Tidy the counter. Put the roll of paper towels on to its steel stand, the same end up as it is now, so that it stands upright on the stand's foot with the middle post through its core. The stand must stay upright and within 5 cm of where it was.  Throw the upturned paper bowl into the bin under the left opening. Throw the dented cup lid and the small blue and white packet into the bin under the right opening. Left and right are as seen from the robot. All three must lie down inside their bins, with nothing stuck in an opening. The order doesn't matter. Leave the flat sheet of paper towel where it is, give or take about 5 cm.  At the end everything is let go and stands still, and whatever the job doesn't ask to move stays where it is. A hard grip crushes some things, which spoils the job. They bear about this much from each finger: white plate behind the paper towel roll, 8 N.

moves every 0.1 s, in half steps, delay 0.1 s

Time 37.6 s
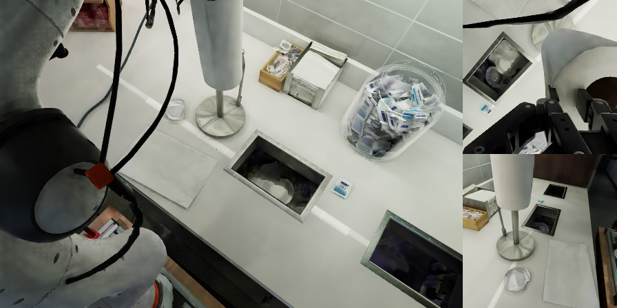C563 R491593384506600502490499599026e441570285

R486626507504502518490e638488405
R483632506506500521490
R482628504506500521490
R481622505506500517490
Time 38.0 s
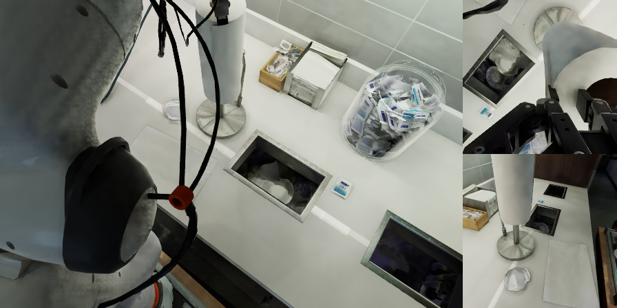C563 R493610384507600500491501600026e453568275

R476618504505502513490
R474612505505502509490
R474602503505502507490
R475580501505502507490
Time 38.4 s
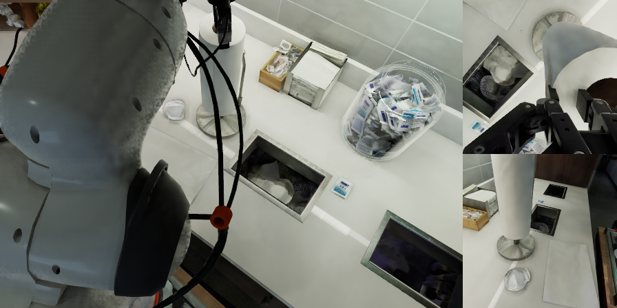C563 R493625384504600501490500599026e461568270

R477566500505504507490
R477556500505504507490
R477550500505504507490
R477540500505504507490
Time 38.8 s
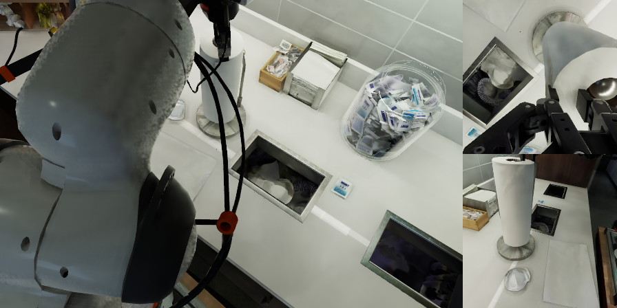C563 R493633384504600500489500599026e462568269

R477536500505504507490
R477532502505504507490
R477532502505504507490
R477534502505504507490e531506480
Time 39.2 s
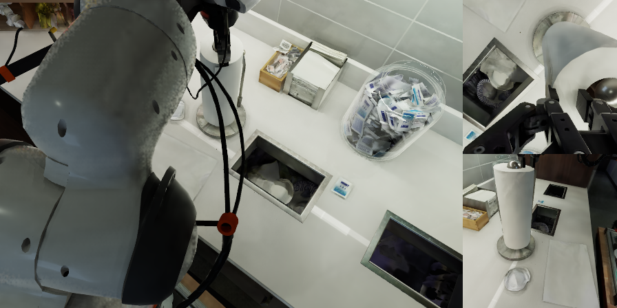C563 R493638384504600500489500599026e462568269

R479534501505504507490e531506480
R477530502505504509490
R474524503505504509490
R472518504505504509490
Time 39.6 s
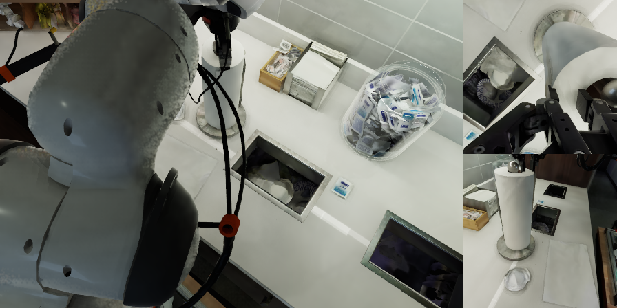C563 R494640384505600500489501599026e462568269

R472516504505504509514
R471514502507504508506
R471514502507504508506
R473512501505502509500
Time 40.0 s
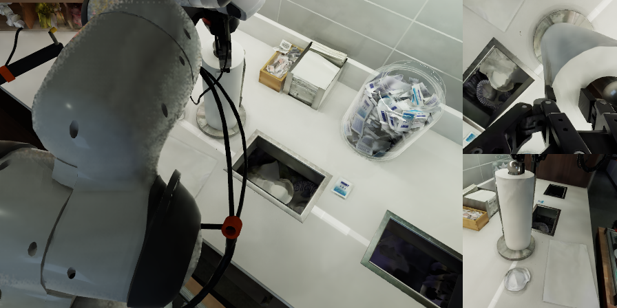C563 R494641384504600500490500600032e463568268

R477508500505502507500
R479508501505502507500
R481508501
R485508499
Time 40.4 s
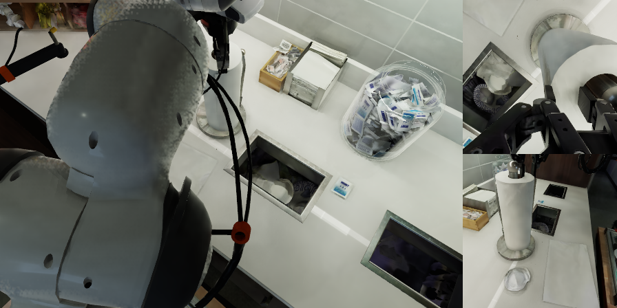C563 R492641384502600502491498600032e466569266

R490508497
R495508498
R499508498
R501506497
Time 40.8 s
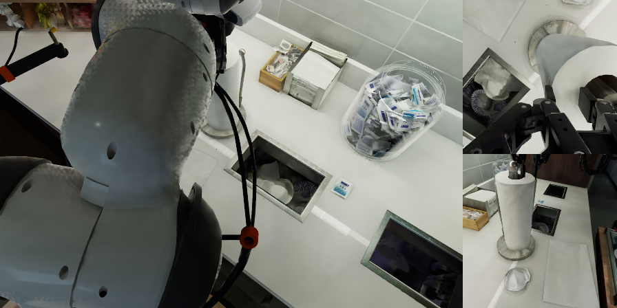C563 R490642384500600504491496600032e468569265

R502504499
R504502499
R504502499
R504502499
R504502499
R504502499
R504502499
R504502499
R504502499
R504502499
R504474499
R504444499
R503410497
R504378499
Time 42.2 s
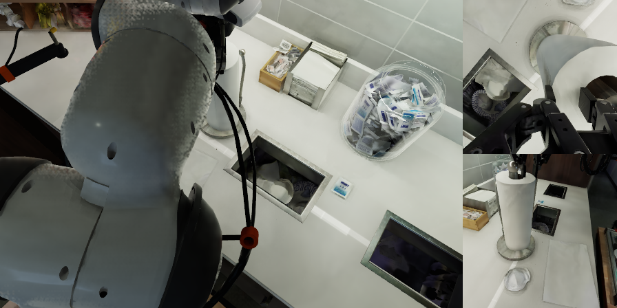C563 R490641384500600503491497600032e468569265

R477388508501486497500
R450414516503470497500
R407472525503446497540
R379520531504430494540
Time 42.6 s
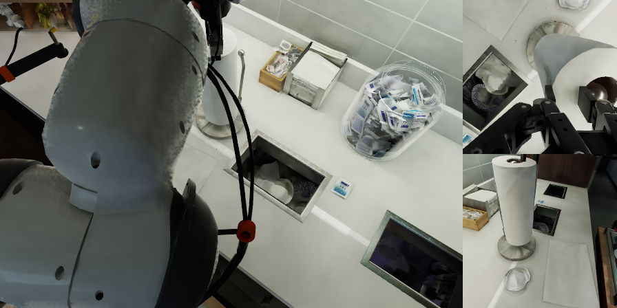C563 R487631385501600504484496599032e467569265

R366554536506420494540
R365578539509414495540
R380592538510412498531
R392598537510412498519
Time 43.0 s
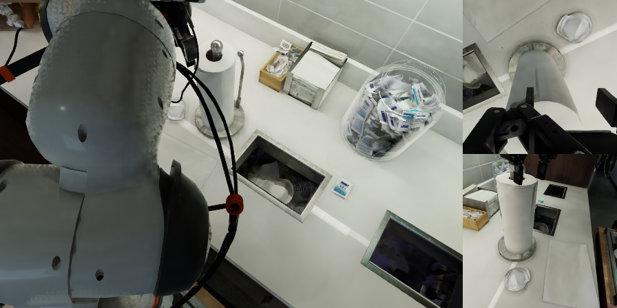C563 R469638389504600505453498588069e465569267

R413610540511412500507
R428620541510414498500e533518537
R447634543509416497500e529520549
R456644544509418497500
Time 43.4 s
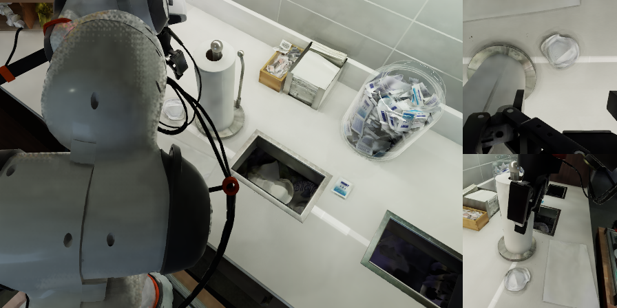C563 R455657394504599510420497560087e465569270

R464650543508424497500
R473654542508430497500
R480656539506444498500
R481662535503456501500
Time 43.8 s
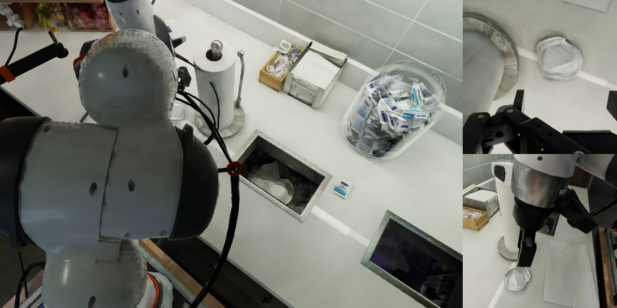C563 R452683399506599516403502523087e467573281

R477644525498470507500
R473626520498482511500
R475582518498490511500
R477546519499496509500
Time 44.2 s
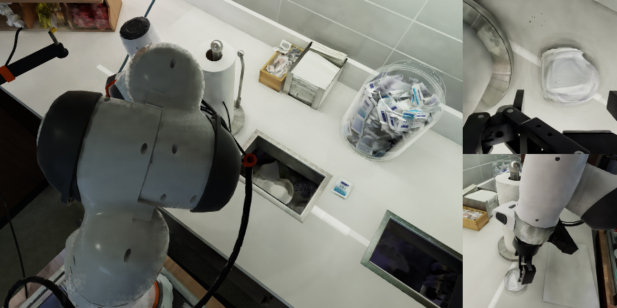C563 R452701401505598517400504509087e473579290

R480518522
R483504523
R484502521
R485504516
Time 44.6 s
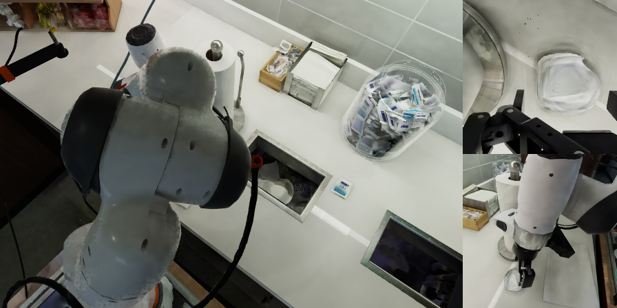C563 R451706401502599517400501507087e476582293

R488508513
R492510507
R497508503
R500506500
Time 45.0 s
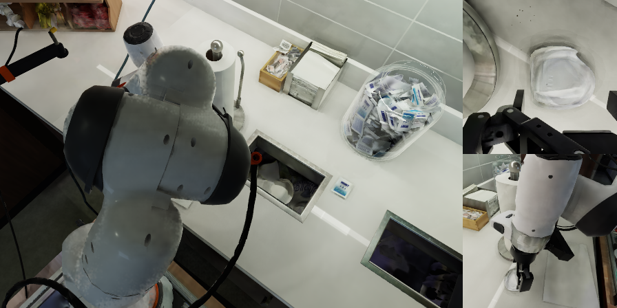C563 R449706403502598518400500507087e477583294

hold
hold
R501496497
R501496497
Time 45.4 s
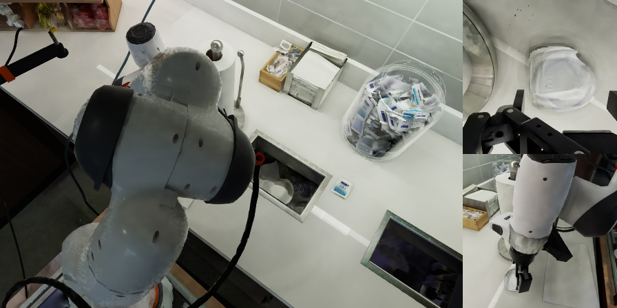C563 R449707404501599517400499507087e478584295

R501496497
R501496497
R501496497
R501496497
R501496497
R501508497
R501520497
R501534497
R499544496
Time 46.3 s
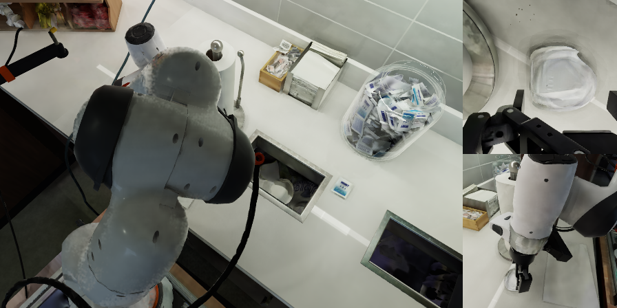C563 R449707404501599517400500507087e478584295

R495548498
R489548500
R487538505503500508500
R488526507503500508500
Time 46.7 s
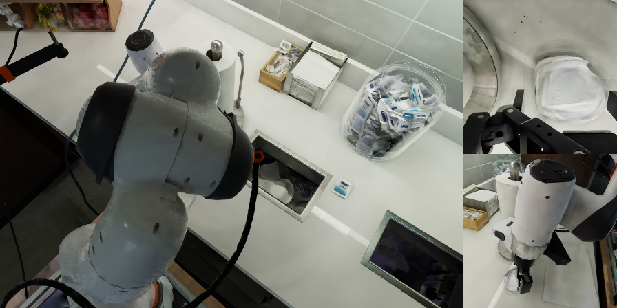C563 R451712402504599516400503507087e478585297

R488518507503500508500
R490512508502500506500
R490510508504500505460
R490510508504500505460
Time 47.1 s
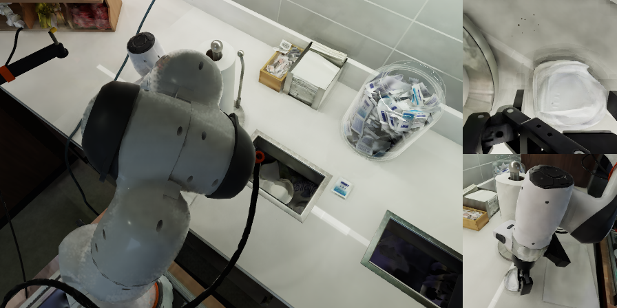C563 R450714402504599516400502507087e479586298

R491510505502500506460
R494510502499500504460
R496508501499500503460
R496510495499500503460
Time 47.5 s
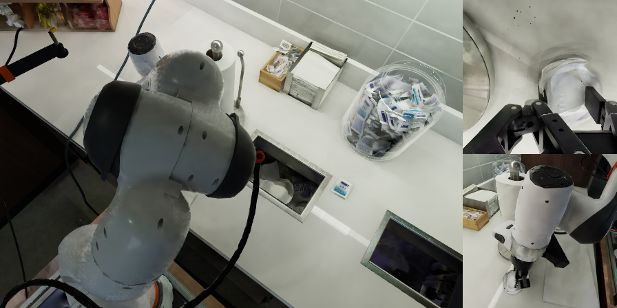C563 R450714404502598518400501507046e479587299

R493516486497498503463
R494520483494498502464
R496520482494498502465
R496520482494498502465
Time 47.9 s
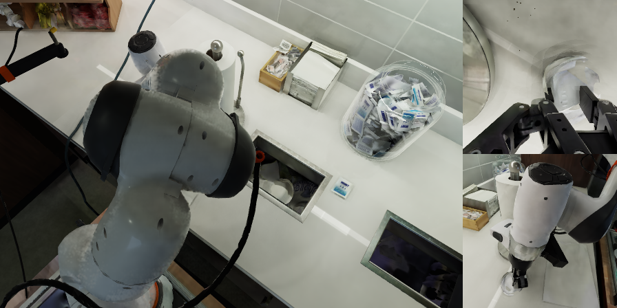C563 R450713405502598519400501507035e479587299

R496520482
R496520482
R495520481
R495520481
R495496481
R495470481
R495472481
R500480477494500500469
R505492473491500499474
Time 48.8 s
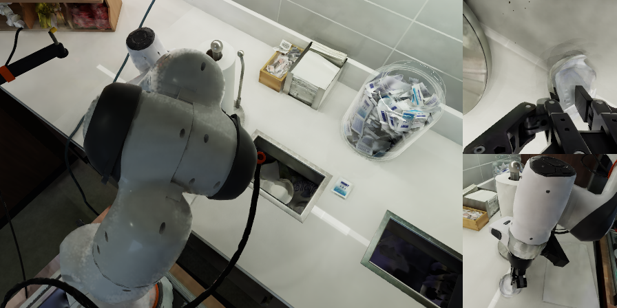C563 R449710407501598521400499507024e479586298

R506498470491500499477
R506498470491500499477
R506498470491500499477
R507498472491498499490
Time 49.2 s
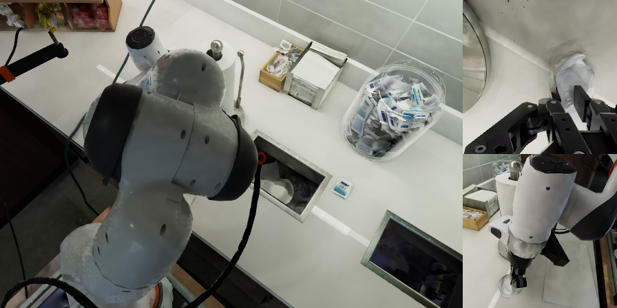C563 R448709407500598521400499507023e479586297

R506500475493498498490
R505500479
R503500486
R503500490
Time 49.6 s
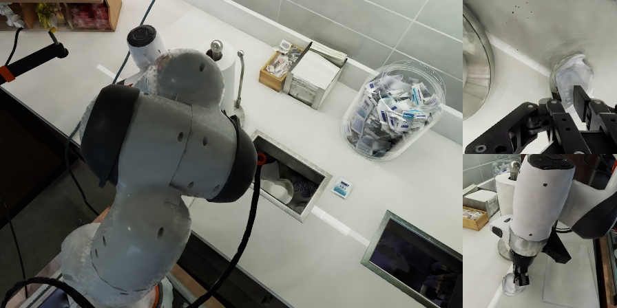C563 R449709404500598518400499506022e479585296

R501500496
hold
hold
R499502504
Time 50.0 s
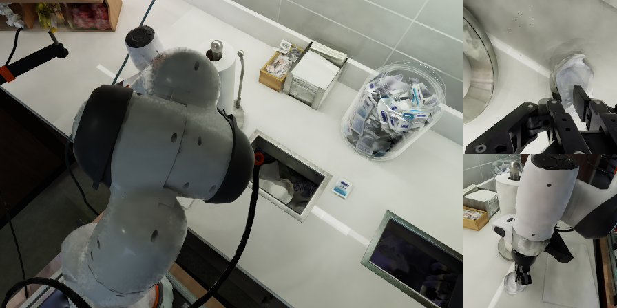C563 R449709403501599517400500506022e478584295

R499502504
R499502504
R499502504
R499502504
R499502504
R499502504
R493478481
R486452456500502500490
R488436409498506501490
R498428388497510499481
R512444398499510492485
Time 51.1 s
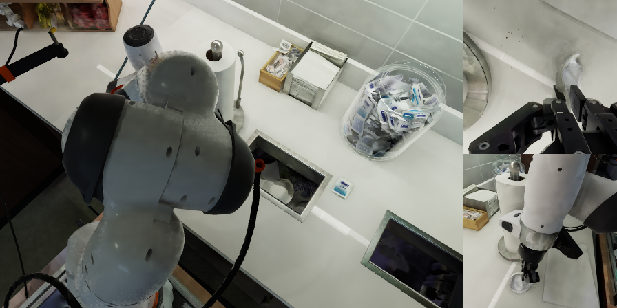C563 R446704395496599515400495508015e477580289

R532460401498512490486
R532474431501510491486
R538470418501514497490
R563464415503518501490
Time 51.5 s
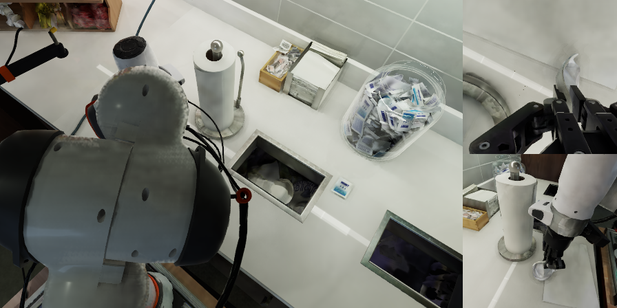C563 R448700378500599511401499512014e470572275

R586458409503522503490
R607452420506522506490
R619446435512520510490
R628444449515518512490e603566333
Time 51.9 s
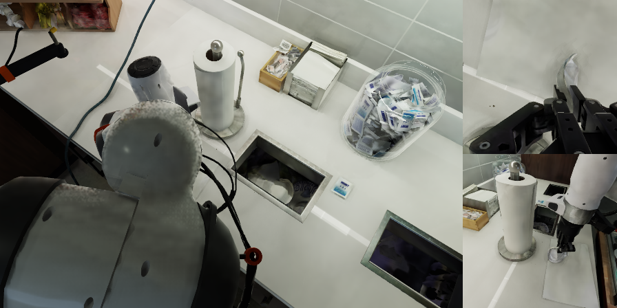C563 R463702356505600500403505522013e473571258

R635446455516514509490
R643450461517510506490
R651456464517510505490
R659462468517508500490
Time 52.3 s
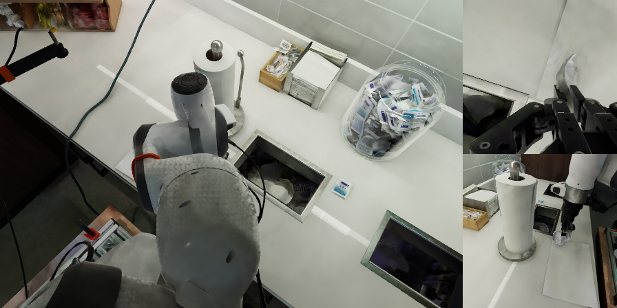C563 R483700342500600498405501530013e481577240

R666466469516508498490
R675466472515506495490e527556416
R686464473513506495490e529554428
R690464473512506493490
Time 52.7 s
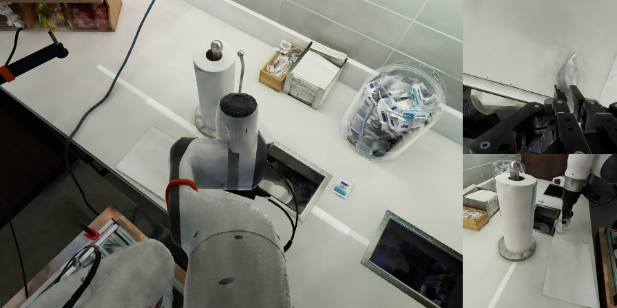C563 R503701330497600498406498533013e482582228

R694466472512506493490
R697468469512504491490
R698472464512504491490
R699474462511504490490
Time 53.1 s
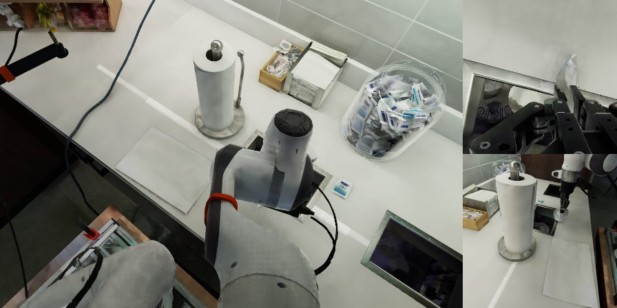C563 R526701321496600498407497535013e484585222

R701476461509506490490
R701478461507506491490
R701482461507506491490
R701484463505504492490
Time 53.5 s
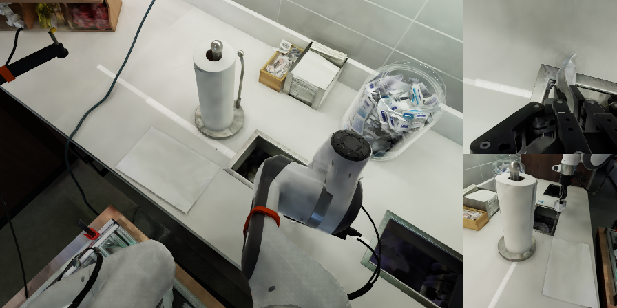C563 R550700310497600499407497538013e487589221

R701488461506504494490
R702492458506506494490
R702496454504506494490
R704504451504506494490
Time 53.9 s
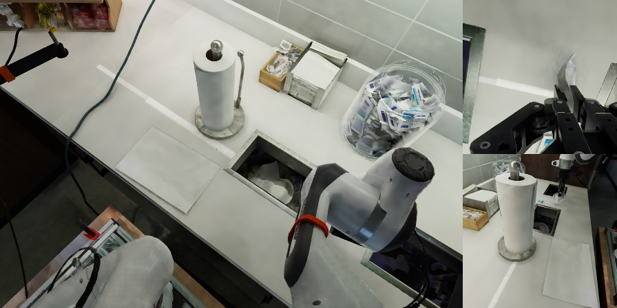C563 R574699300498600499408498539013e494594222

R702510448504506494490
R697526445502506495490
R693540440503508497490
R664554447503506497490
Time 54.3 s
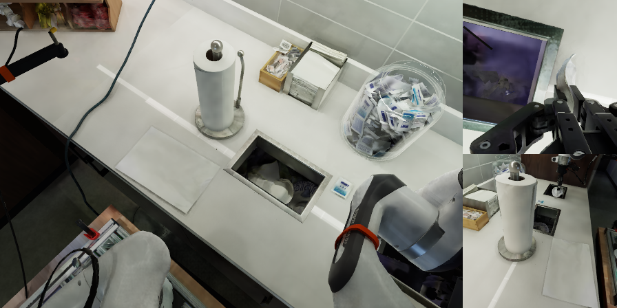C563 R598698291499600499408499540013e502602224

R637562456503506497490
R595554474501506497490
R564540487
R545526494499504496540
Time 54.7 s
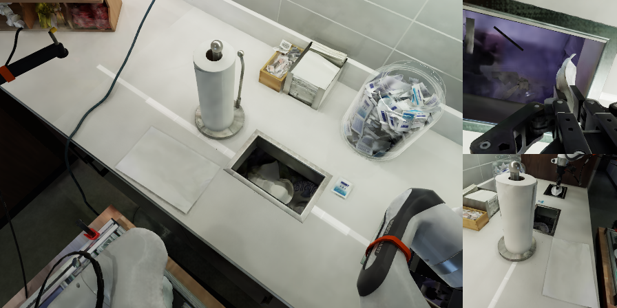C563 R612703284498600501409498540013e509611227

R537516495498504494540
R536512493496504495540
R535512491496504495540
R530514495499504496540
